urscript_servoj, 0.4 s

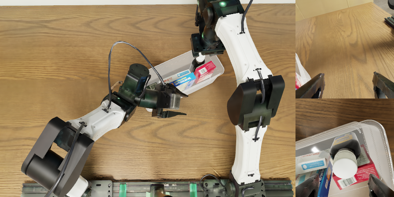R joints 12 131 127 -82 0 5, 449 -160 138, 5 1 -100, 10 -100 0, 51. L joints -33 98 47 19 59 39, 258 -80 157, -8 -96 -28, -97 13 -18, 51. Camera 25 34 900, 32 0 -95, -1 -100 0
servoj([0.2099, 2.2801, 2.2169, -1.4397, -0.0013, 0.0836]) # right
rq_move(116) # right
servoj([-0.5710, 1.7074, 0.8204, 0.3393, 1.0287, 0.6829]) # left
rq_move(118) # left

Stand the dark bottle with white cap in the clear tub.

servoj([0.2093, 2.2768, 2.4063, -1.5616, -0.0038, 0.0834]) # right
